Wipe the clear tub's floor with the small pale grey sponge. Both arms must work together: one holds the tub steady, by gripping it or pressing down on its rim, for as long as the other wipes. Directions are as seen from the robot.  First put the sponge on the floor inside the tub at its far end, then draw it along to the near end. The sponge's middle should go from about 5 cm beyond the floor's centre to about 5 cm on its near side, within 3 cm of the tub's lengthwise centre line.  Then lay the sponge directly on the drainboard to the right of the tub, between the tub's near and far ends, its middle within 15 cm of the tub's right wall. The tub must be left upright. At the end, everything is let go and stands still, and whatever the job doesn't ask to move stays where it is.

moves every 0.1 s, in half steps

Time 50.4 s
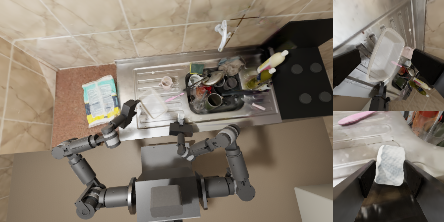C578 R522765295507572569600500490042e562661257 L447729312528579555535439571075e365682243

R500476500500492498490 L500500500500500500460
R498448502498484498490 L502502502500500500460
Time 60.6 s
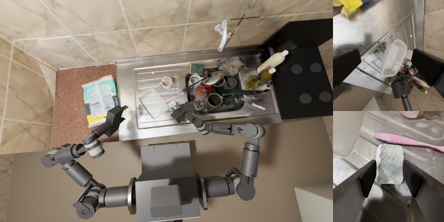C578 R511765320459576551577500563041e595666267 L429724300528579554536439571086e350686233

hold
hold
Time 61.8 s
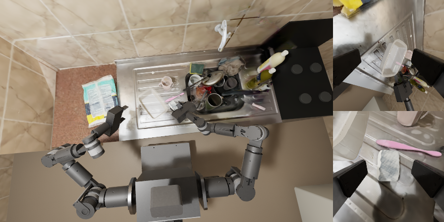C578 R512757319458576550577500563074e597659262 L429724300528579554536439571086e350686233

R532418481
R551424470
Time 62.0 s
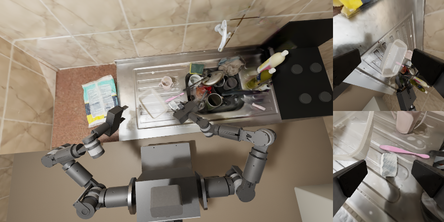C578 R515749316458576550577500564074e599651257 L429724300528579554536439571086e350686233

R546444476
R532464483
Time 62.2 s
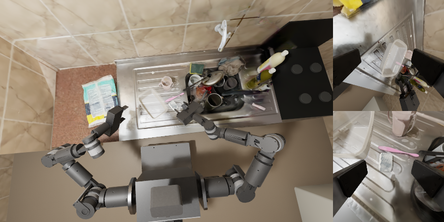C578 R520743314458575551577500564074e602646251 L429724300528579554536439571086e350686233

R515484491
R504494498
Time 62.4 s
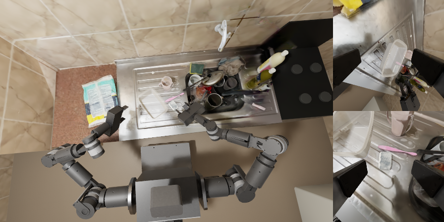C578 R521742313458575551577500563074e603645250 L429724300528579554536439571086e350686233

hold
hold
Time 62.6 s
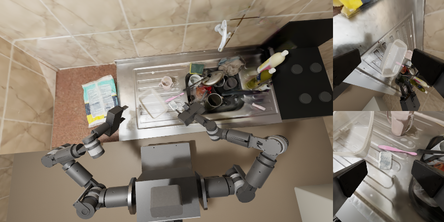C578 R521742313458575551577500563074e603645250 L429724300528579554536439571086e350686233

hold
hold
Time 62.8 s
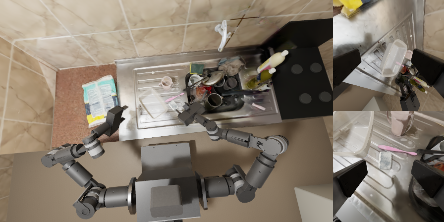C578 R521742313458575551577500563074e603645250 L429724300528579554536439571086e350686233

hold
hold
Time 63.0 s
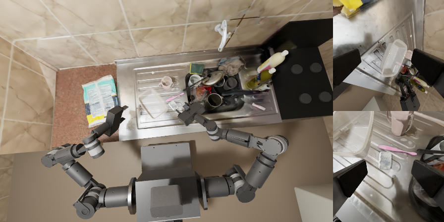C578 R521742313458575551577500563074e604645250 L429724300528579554536439571086e350686233

hold
hold
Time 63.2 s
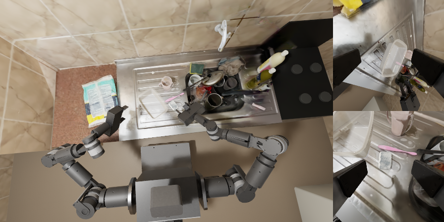C578 R521742313458575551577500563074e604645250 L429724300528579554536439571086e350686233

hold
hold
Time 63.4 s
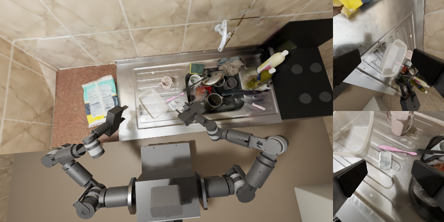C578 R521742313458575551577500563074e604645250 L429724300528579554536439571086e350686233

hold
hold
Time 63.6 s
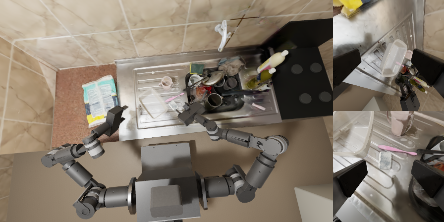C578 R521742313458575551577500563074e604645250 L429724300528579554536439571086e350686233

done
